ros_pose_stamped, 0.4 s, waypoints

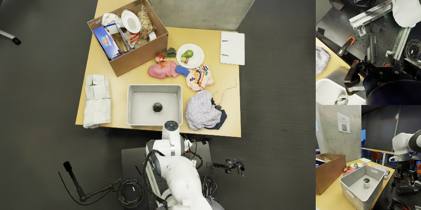R 281 8 209, -37 1 -93, -63 74 25, 79. Camera 276 76 1428, 25 -2 -97, -6 -100 0
pose: {position: {x: 0.2815, y: 0.0080, z: 0.2091}, orientation: {x: 0.356, y: -0.916, z: -0.072, w: 0.172}}
gripper: {position: 0.0788}

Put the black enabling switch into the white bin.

pose: {position: {x: 0.2671, y: 0.0095, z: 0.1344}, orientation: {x: 0.376, y: -0.920, z: -0.043, w: 0.098}}
gripper: {position: 0.0786}
